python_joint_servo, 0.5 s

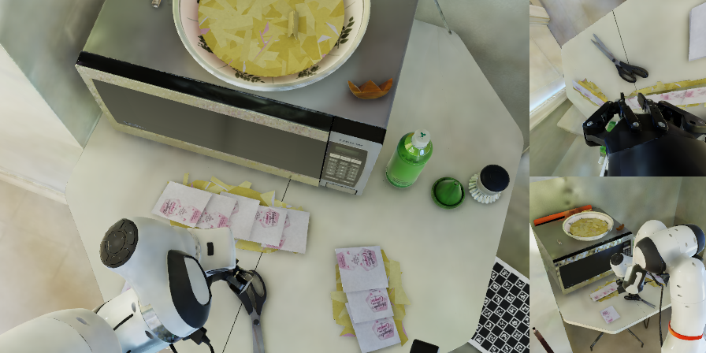R joints 14 18 -19 -135 -53 161 62, 544 -70 120, 22 -36 -91, 33 90 -28, 37. Camera 372 -212 1218, 31 14 -94, 38 -92 -2
arm.servo_j([0.241, 0.310, -0.330, -2.363, -0.930, 2.805, 1.089])
arm.gripper.move(0.037)

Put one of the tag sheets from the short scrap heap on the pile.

arm.servo_j([0.097, 0.403, -0.289, -2.224, -0.929, 2.824, 0.600])
arm.gripper.move(0.036)
